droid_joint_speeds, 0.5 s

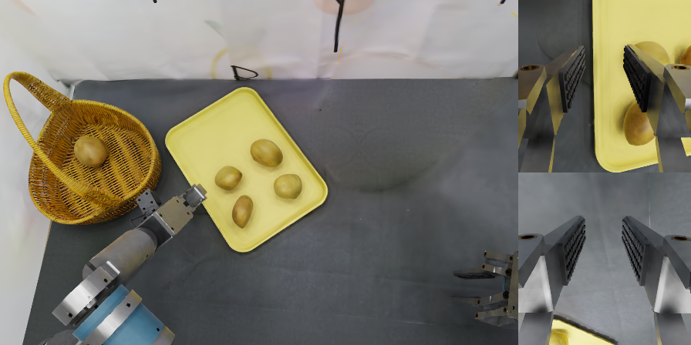R joints 30 110 -80 -118 -64 13 9, 312 -250 91, 3 20 -98, -98 21 2, 31. L joints -86 -95 147 -123 31 104 -85, 432 200 70, 50 -1 -87, 57 -75 34, 33. Camera 262 -3 768, 30 12 -95, 9 -99 -9

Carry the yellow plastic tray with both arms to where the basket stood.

[-0.03, 0.08, 0.03, 0.10, 0.22, 0.01, -0.06, 0.66, 0.00, 0.00, 0.00, 0.01, -0.01, 0.00, -0.01, 0.61]
